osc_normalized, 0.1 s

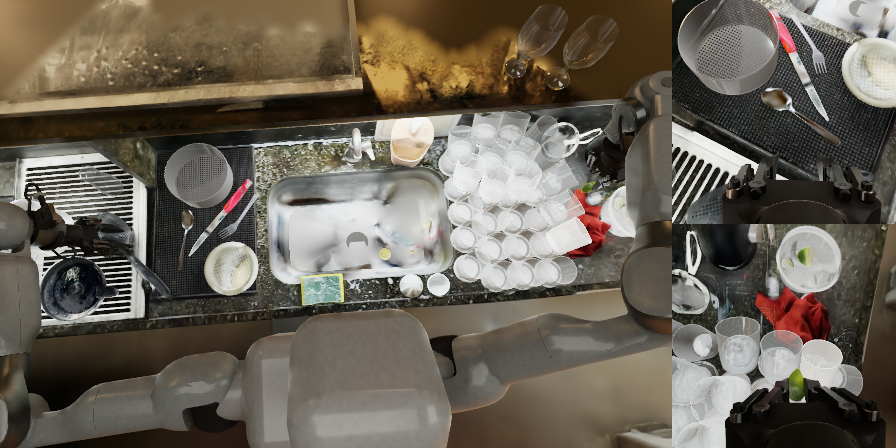R 374 -648 473, -16 -20 -97, -94 -26 21, 18. L 356 521 366, 11 -37 -92, -90 -43 7, 45. Camera 111 -14 1377, 23 -2 -97, -8 -100 0

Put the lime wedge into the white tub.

[-0.021, -0.168, -0.076, -0.029, -0.023, -0.061, 0.65, 0.000, 0.000, 0.000, 0.000, 0.000, 0.000, 0.00]
